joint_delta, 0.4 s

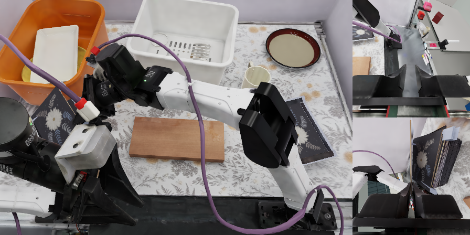R joints 61 126 108 -13 -30 59, 189 270 204, -8 89 -44, 30 -40 -86, 3. L joints -84 41 69 -45 22 -14, -51 79 373, -27 -92 -27, -93 18 33, 26. Camera -118 8 775, 48 2 -88, 3 -100 -1

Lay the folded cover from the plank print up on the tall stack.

R513519551411557441530 L500500500500500500511
